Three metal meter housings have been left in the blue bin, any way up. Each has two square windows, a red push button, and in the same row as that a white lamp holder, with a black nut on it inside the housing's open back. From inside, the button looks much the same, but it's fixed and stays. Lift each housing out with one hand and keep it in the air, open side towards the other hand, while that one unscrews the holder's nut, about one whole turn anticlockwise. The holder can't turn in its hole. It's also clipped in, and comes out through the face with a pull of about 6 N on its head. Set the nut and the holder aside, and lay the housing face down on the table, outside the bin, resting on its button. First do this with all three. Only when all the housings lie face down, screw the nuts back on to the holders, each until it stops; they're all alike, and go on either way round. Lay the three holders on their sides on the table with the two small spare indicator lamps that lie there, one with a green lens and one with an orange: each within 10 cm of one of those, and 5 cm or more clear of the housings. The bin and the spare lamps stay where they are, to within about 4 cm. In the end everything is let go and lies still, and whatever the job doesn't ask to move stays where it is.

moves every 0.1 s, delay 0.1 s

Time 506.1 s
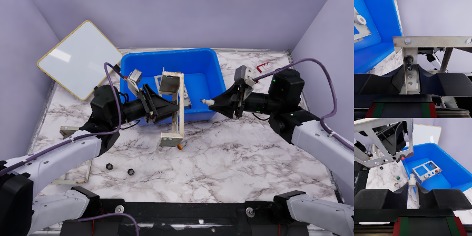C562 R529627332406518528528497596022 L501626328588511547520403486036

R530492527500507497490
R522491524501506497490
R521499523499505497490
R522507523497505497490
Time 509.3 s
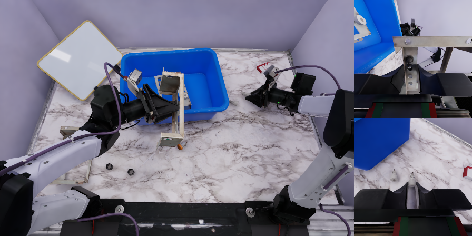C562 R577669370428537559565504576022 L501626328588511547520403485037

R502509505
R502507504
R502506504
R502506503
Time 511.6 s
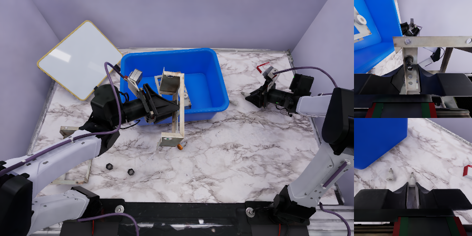C562 R578672371429538560565503576038 L502626328587515547523403489037

L519526478467490532490
R503490496 L518526476466490538490
R505480493499500501500 L513527476467490543490
R510462487497502500500 L508526476471491547490
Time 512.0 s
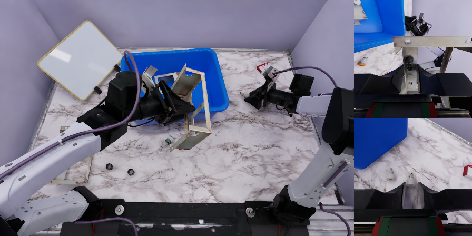C562 R578672370429538560565503576040 L513619322578543545545411508037

R515444483496504500500 L505528475473493551490
R522429479495515496500 L500527473477495554490
R529426475491524493500 L496523471481497556490
R531432469487532493500 L502522476488499553490
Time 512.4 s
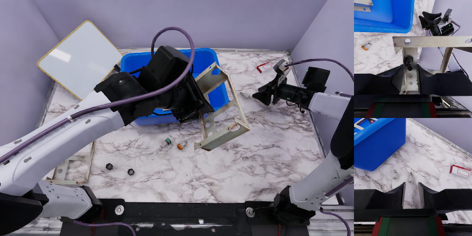C562 R585653367437540566572499569040 L523614318554574539574436519037

R532441464483537495500 L509522481494501550490
R534447463483540498500 L506548482497503549490
R536446464485542499500 L499572480498504549490
R537444464488544501500 L485594478497504548490
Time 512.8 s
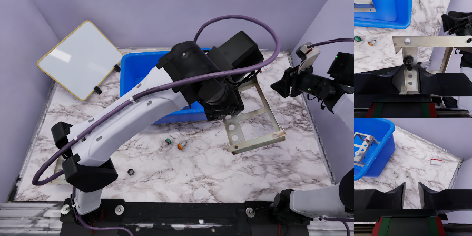C562 R593631359464549579590498543040 L536617314530587539592463514037

R538442463491545501500 L481596482499504545490
R537440464495544502500 L484590487502505538490
R536439464498543503500 L487588491504506535490
R531447468500539504500 L490588492504506533490
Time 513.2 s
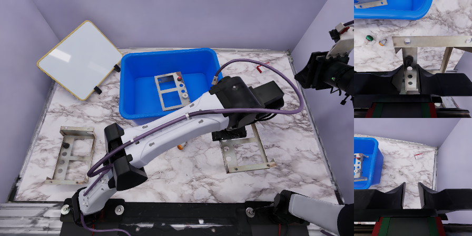C562 R603609351496550587600497506040 L536641309503592539600494508037

R527454470501535505500 L493586494505506530490
R522469475500528505500 L489576496504504525490
R517478479499523504500 L484564497503503521490
R511489484499516503500 L480548499502502516490
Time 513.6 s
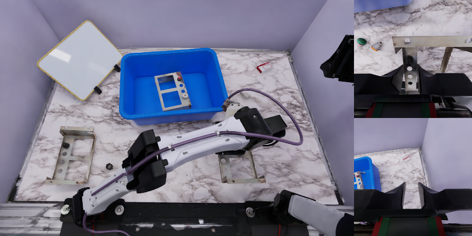C562 R609596345518547586598499480040 L540663307490590542599510502037

R506496488499511503500 L480539500502501513490
R502500492499507502500 L479533499501501512490
R500498494500505502500 L479528498501500512490
R500497495500504501500 L478521497501501512490
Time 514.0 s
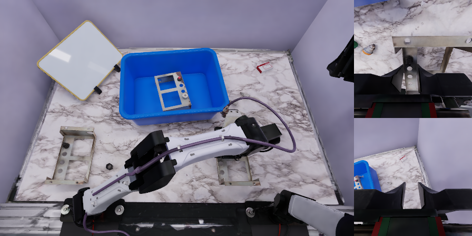C562 R611596344523549584596500473040 L540670307490589543599511502037

R499496496501503501500 L477517497501500513490
R499495497 L475517496500500514490
R498495498 L474515495500500514490
R498496499 L474515495500500514490
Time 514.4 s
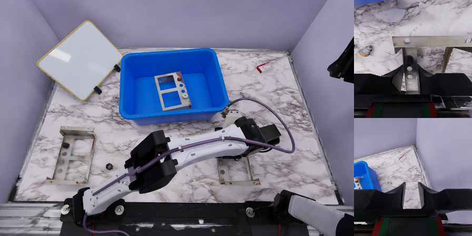C562 R611596343525550583596501470040 L541671308490589544600510502037

R499497499 L474515495500500514490
L476514494499500513490
L480512494498500511490
L485508495498500508490
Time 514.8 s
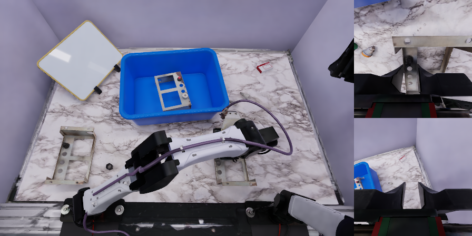C562 R611595342525549584595501470040 L538673308484588545599517502037

L490503497499500505490
L492502497499500504490
L492502497499500504490
L493502498499500503490
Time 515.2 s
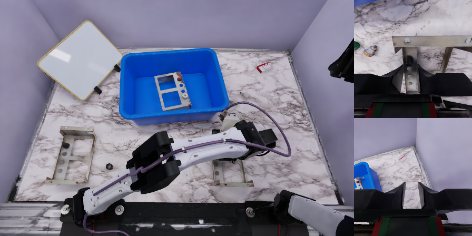C562 R611595342525549584595501470040 L537674307483588545598518502037

L494502498499500503490
L494502499
L494502499
L495502499
L495502499
L495501499
L496501499
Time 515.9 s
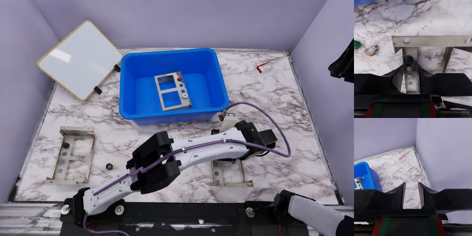C562 R611595342525549584595501470040 L536674307482587545598519503037

L498501499
hold
hold
L504501500
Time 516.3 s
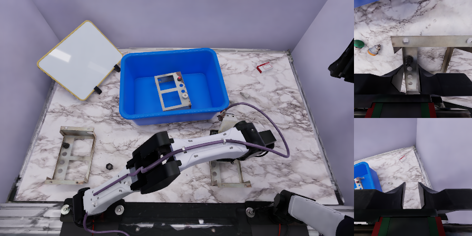C562 R611595342525549584595501470040 L534674307479587545598522503037

L503501500
L504501500
L503501500
L503501500
L503501500
L503501500500501498520
L503501500500500498520
L503501500500500498519
L509497502500499496500
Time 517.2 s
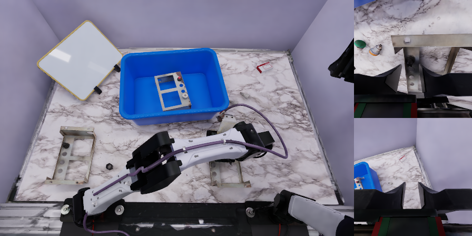C562 R611595342525549584595501470040 L533675307477587545597525501055

L510498502500499495500
L510498502501499495500
L510497502501499495500
L510498502501499495500
L509497502500499495500
L508494501500499496500
L508491502500499496500
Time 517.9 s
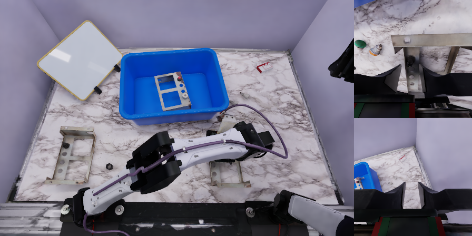C562 R611595342525549584595501470040 L533675306478587544597524501055

L508477501
L506464502
L506442503504501496500
L501428503505502494500
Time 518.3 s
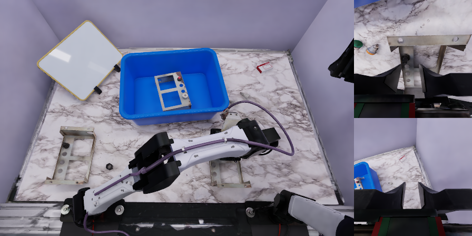C562 R611595342525549584595501470040 L539668307484588544599517501055

L488429516506501494500
L475432530507500496500
L468441539507499497500
L467442546508498496500
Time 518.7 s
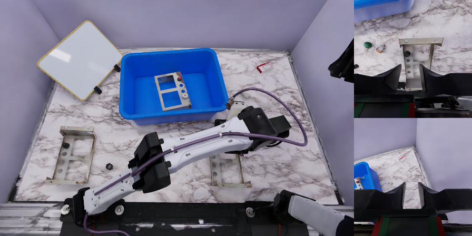C562 R611595342525549584595501470040 L538655311489588546599513500055

L468444547509497495500
L476452533509499496500
L478457532510499496500
L476460534510499496500
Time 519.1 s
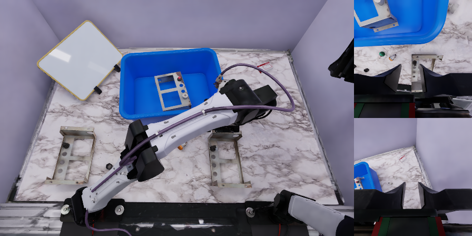C562 R611595342525549584595501470040 L531648324489588547599510505055

L474459542511498495500
L477463537511498496500
L476466540511497496500
L477469540512497497500
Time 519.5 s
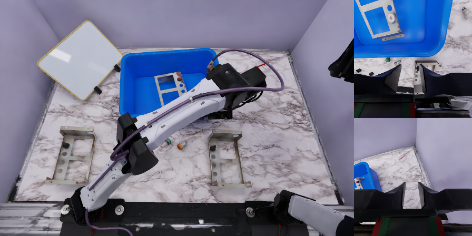C562 R611595342525549584595501470040 L525643334490586550599507508055

L475468544513497496500
L479468536512497496500
L476467540513496496500
L476466541514496496500
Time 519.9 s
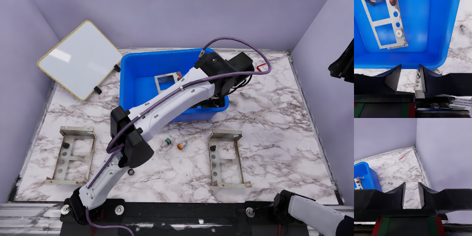C562 R611595342525549584595501470040 L521642344490585552599505511055

L476465545515496496500
L478466538514497497500
L477467540514496497500
L479468542515496497500
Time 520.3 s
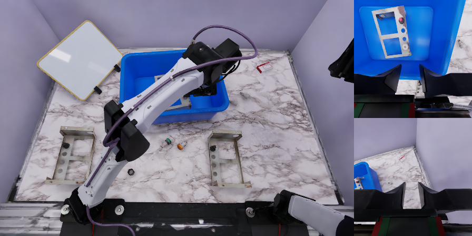C562 R611595342525549584595501470040 L515641354489582556599504514055

L478469547516495497500
L481470543516496497500
L479479544515495498500
L479489544513495500500
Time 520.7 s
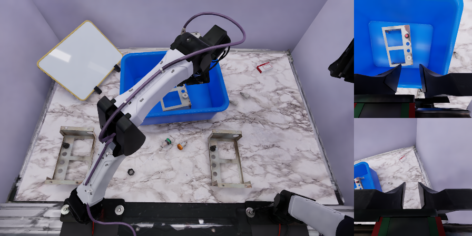C562 R611595342525549584595501470040 L510637365490578562598499518055

L478495543512495501500
L479497538510495502500
L483505532508495503500
L488511524506496503500
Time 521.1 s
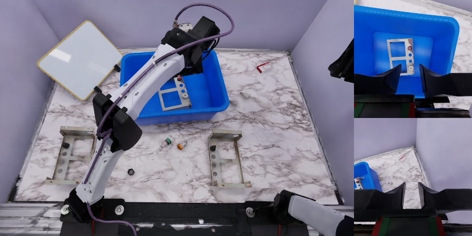C562 R611595342525549584595501470040 L505638375488574566598498521055

L492511519505496503500
L492508517505496503500
L491505517506496502500
L491503515506496502500
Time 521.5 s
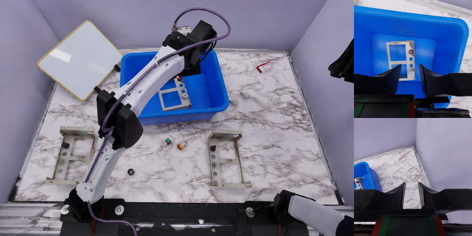C562 R611595342525549584595501470040 L505644377486575565598499522055

L492500513506497502500
L493498510505497502500
L494498509505497502500
L493501509504497502500
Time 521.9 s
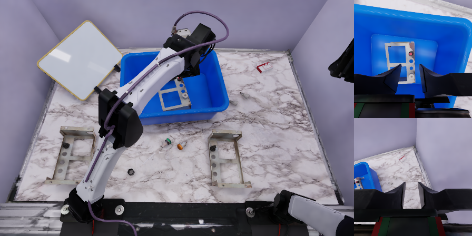C562 R611595342525549584595501470040 L504646379485574565597500523055

L493500508504497502500
L493500508504497502500
L493499508504497502500
L493497508504497502500
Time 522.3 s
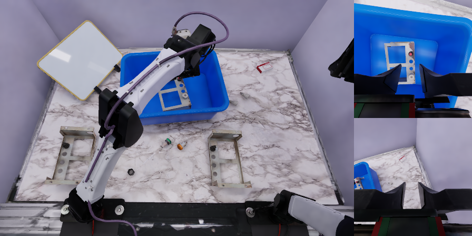C562 R611595342525549584595501470040 L504647379485575565597500523055

L493497508504497502500
L493497508504497502500
L493496507504497502500
L495496505503498501500
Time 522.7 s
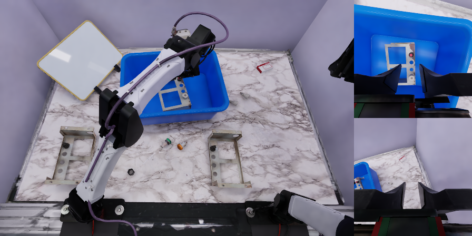C562 R611595342525549584595501470040 L503647380483573566597500524055

L497498502
L499498500
L500497499
L501495499
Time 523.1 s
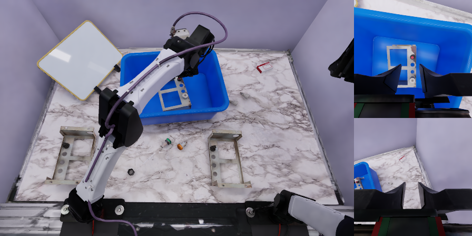C562 R611595342525549584595501470040 L503648381482572567597501525055

L501496499
L501496499
L501496499
L501496499
L501496499
L501496499
L501508500
L502518500501500498500
L503523501
L504516503503501497500
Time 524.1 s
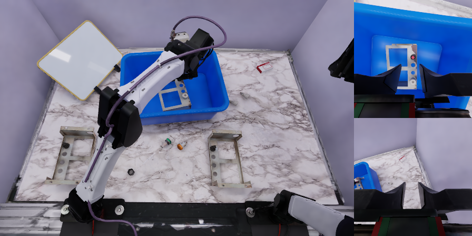C562 R611595342525549584595501470040 L501655379480574564597505525055

L507502507506501495500
L507494507506500495500
L506488506505500496500
L505485505505500496500
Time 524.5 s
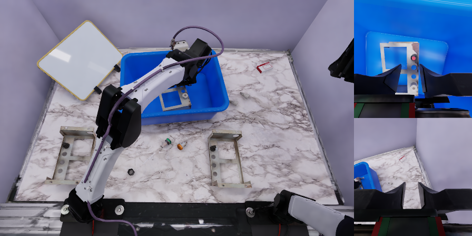C562 R611595342525549584595501470040 L502660380481573566597503525055

L505486504504500497500
L504490504503500497500
L503495503503500497500
L503498503503501497500
